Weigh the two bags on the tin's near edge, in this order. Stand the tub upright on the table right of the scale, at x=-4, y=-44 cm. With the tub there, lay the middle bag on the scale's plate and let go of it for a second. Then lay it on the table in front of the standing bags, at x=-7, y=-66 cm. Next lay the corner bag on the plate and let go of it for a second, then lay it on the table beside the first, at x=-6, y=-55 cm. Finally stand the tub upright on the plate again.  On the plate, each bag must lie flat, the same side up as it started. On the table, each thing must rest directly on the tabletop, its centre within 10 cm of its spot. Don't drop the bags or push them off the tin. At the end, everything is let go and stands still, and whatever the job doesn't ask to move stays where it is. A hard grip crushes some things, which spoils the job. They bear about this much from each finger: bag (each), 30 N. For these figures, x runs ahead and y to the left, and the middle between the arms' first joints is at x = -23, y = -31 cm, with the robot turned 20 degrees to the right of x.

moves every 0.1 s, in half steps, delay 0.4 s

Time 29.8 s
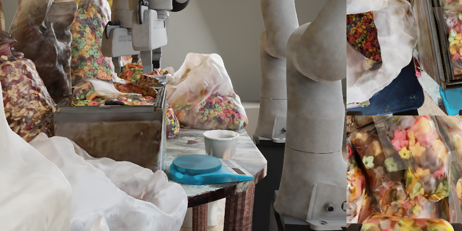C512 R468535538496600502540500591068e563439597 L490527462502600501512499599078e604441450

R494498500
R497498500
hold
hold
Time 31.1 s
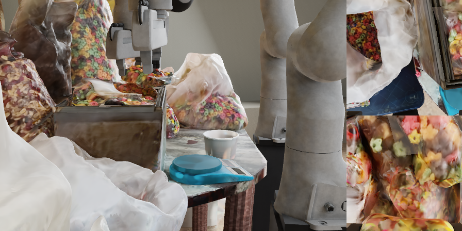C512 R471537534499600500538501593068e563440596 L490527462502600501512499599078e604441450

R606502486501486510500
R598518483501484510500
R588534481501484510500
R579546481500484508500
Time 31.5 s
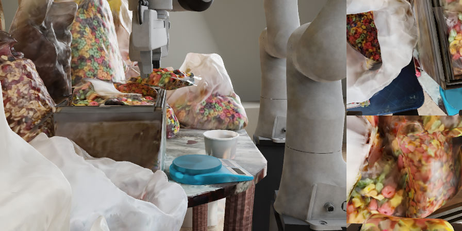C512 R487537527501600500529500596068e572437595 L490527462502600501512499599078e604441450

R562564481498486507500
R547576482498488507500
R534586481498488507500
R520598478500486506500
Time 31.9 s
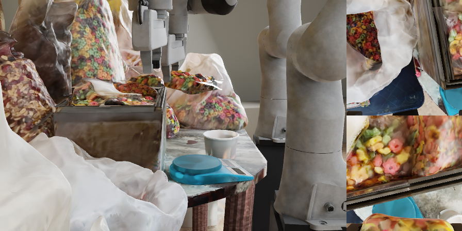C512 R501540522500600501520499598068e579436594 L490527462502600501512499599078e604441450

R513606473500488506500
R510610468500488503500
R506612466499488501500
R502610467499488501500
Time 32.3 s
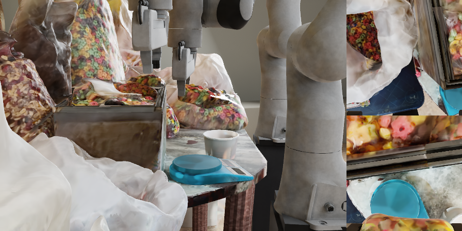C512 R508549519498600500512500599068e577437592 L490527462502600501512499599078e604441450

R495606466497488503500
R493578473497492503500
R495570477
R496562484
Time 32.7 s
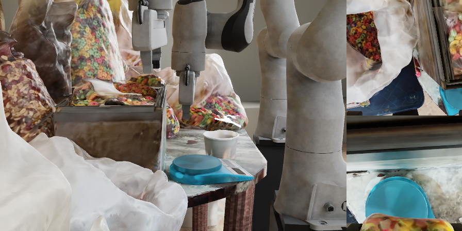C512 R510562516498600501505500600068e566440590 L490527462502600501512499599078e604441450

R496556487500500506500
R499552490500500506500
R502546490500500506500
R500540492498502507500
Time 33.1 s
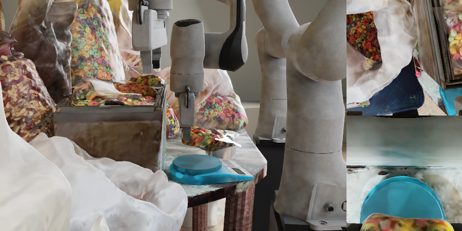C512 R509576512499600500500500600068e552446587 L490527462502600501512499599078e604441450

R500534492498502507500
R500526492498502507500
R500522494
R500522494
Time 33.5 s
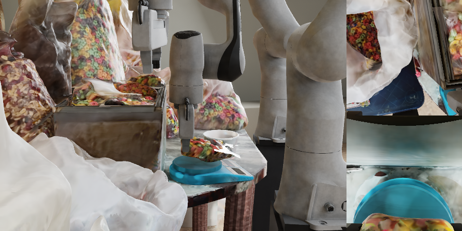C512 R509583512499600500499500600068e547450584 L490527462502600501512499599078e604441450

R501524496
R501524496
R503518494
R502514493
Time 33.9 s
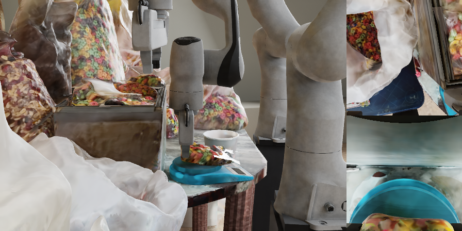C512 R509586511499600500500500600068e545452583 L490527462502600501512499599078e604441450

R502508493
R500506494
R501506496
R501506496
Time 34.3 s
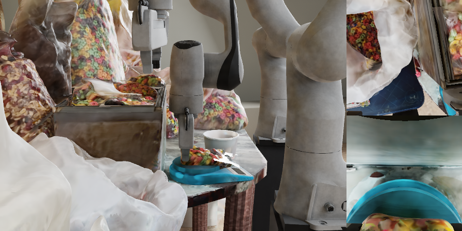C512 R509588511499600500500500600068e544453582 L490527462502600501512499599078e604441450

R503506497
R504504499
R503502500
R504502501
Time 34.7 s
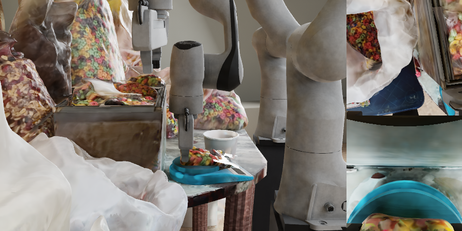C512 R509589511498600500500500600068e544454581 L490527462502600501512499599078e604441450

R504502501
R503502503
R503502503
R503500503
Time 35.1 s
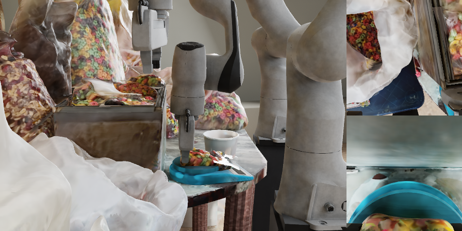C512 R509589510496600500500500600068e544454580 L490527462502600501512499599078e604441450

R503500503
R503500503
R503500503
R503500503
R503500503501500499511
R503500503501500499511
R503500503501500499507
hold
R496496499
R496496499
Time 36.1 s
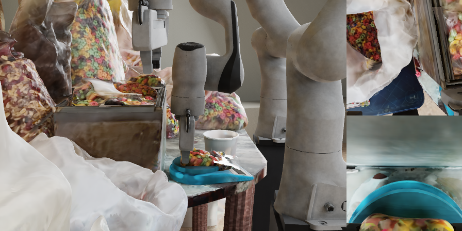C512 R509589510496600499500501600074e544454580 L490527462502600501512499599078e604441450

R496496499
R496496499
R496496499
R496496499
R496496499
R496496499
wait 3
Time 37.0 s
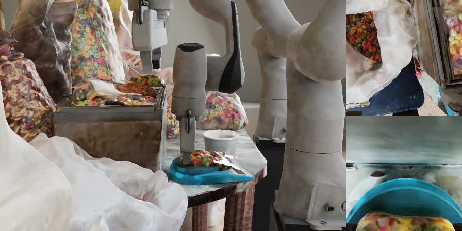C512 R510590511497600500500500600078e544454580 L490527462502600501512499599078e604441450

hold
hold
hold
R500500500500498500488
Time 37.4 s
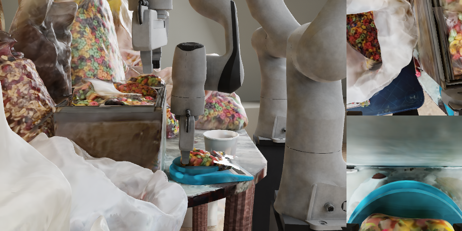C512 R509589511496600500500500600078e544454580 L490527462502600501512499599078e604441450

R500500500500498500488
hold
hold
hold
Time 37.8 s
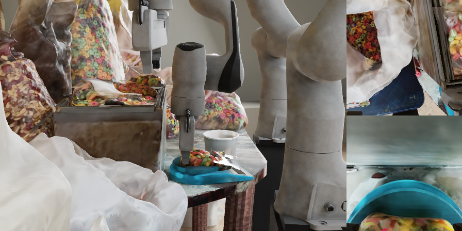C512 R509589511497600500501500600073e544454580 L490527462502600501512499599078e604441450

R500474500
R500450500
R499426501
R499410504
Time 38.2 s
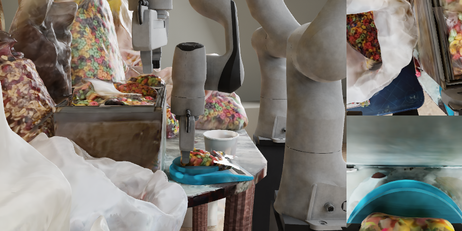C512 R509589511497600500500500600068e544454581 L490527462502600501512499599078e604441450

R500428508
R504454513
R508480517
R510498519
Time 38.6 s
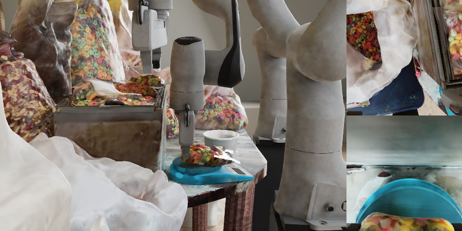C512 R509584509499600499500501600068e546452582 L490527462502600501512499599078e604441450

R510502516
R505500511
R501496504
R500494500
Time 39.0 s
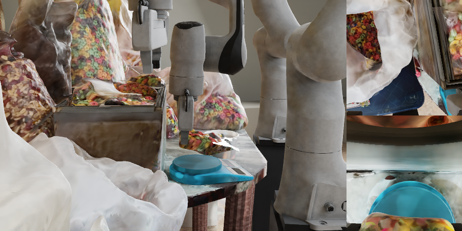C512 R508577509497600500499500600068e551448585 L490527462502600501512499599078e604441450

R500494497
R500496497
hold
hold
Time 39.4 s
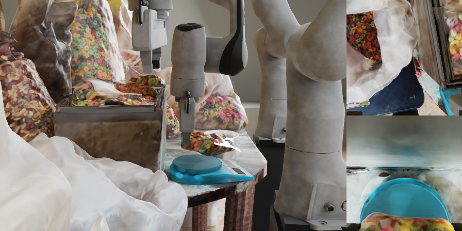C512 R509577511498600501500499600068e551447585 L490527462502600501512499599078e604441450

hold
hold
R502496528
R505488557
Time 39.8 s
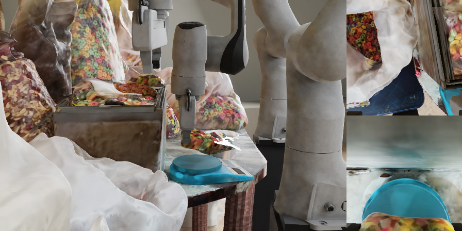C512 R509576511496600500499500600068e552447585 L490527462502600501512499599078e604441450

R509482584
R508480571
R510476577
R514472578
R516472588
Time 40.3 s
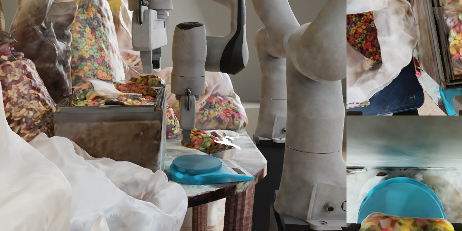C512 R510577514498600499500501600068e553446587 L490527462502600501512499599078e604441450

R512476569
R510476574
R512474575
R513472585
